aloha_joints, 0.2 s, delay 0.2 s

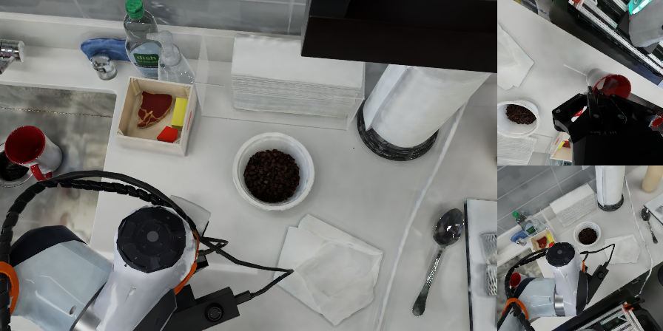R joints -22 -27 -2 -172 3 138 -54, 262 -100 120, -7 9 -99, -46 88 11, 7. Camera 228 -235 948, 28 3 -96, 13 -99 0
[-0.378, -0.478, -0.029, -2.995, 0.060, 2.417, -0.949, 0.08]

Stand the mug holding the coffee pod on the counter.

[-0.394, -0.403, -0.054, -2.994, 0.050, 2.540, -0.981, 0.00]
